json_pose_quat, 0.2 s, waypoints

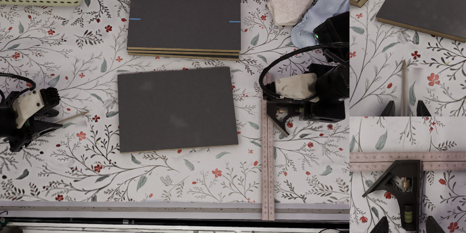R 277 -245 46, 2 24 -97, 100 -3 1, 46. L 248 255 28, 25 -69 -68, -93 -36 2, 24. Camera -7 -1 875, 30 1 -95, 1 -100 -1
{"right": {"position": [0.277, -0.245, 0.046], "rotation": [0.081, -0.712, -0.692, -0.089], "gripper": 0.046}, "left": {"position": [0.248, 0.255, 0.028], "rotation": [0.233, 0.757, -0.517, 0.323], "gripper": 0.024}}

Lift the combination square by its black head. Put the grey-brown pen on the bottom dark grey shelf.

{"right": {"position": [0.279, -0.247, 0.031], "rotation": [0.086, -0.718, -0.685, -0.085], "gripper": 0.045}, "left": {"position": [0.250, 0.255, 0.019], "rotation": [0.228, 0.754, -0.519, 0.332], "gripper": 0.023}}
